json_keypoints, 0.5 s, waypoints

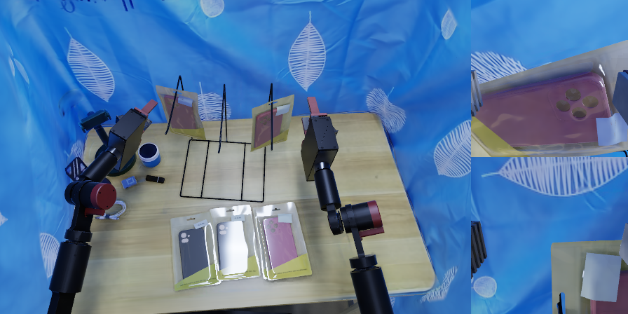R 622 -178 295, 99 11 -3, -3 1 -100, 70. L 641 237 242, 92 -33 -23, 10 -36 93, 70. Camera 62 -16 1005, 51 2 -86, 4 -100 0
{"right": {"points": [502.7, -191.2, 297.9, 623.2, -178.7, 339.5, 620.6, -177.5, 249.5]}, "left": {"points": [531.0, 276.4, 268.7, 645.3, 220.4, 283.1, 636.5, 252.6, 200.0]}}

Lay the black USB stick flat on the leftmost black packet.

{"right": {"points": [502.8, -191.3, 298.2, 623.3, -178.6, 339.3, 620.7, -177.6, 250.2]}, "left": {"points": [478.7, 263.6, 165.7, 561.2, 197.2, 93.6, 564.5, 284.7, 72.9]}}
